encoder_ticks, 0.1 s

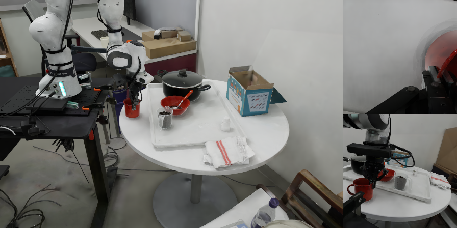R joints -6 24 -3 -154 -22 173 -7, 347 -35 64, -11 -3 -99, -35 94 1, 5. Camera 570 -1215 767, -2 85 -53, 100 3 1
1977,2324,2014,290,1801,4012,1963,5

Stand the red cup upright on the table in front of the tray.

1989,2338,2005,303,1792,4042,1967,0
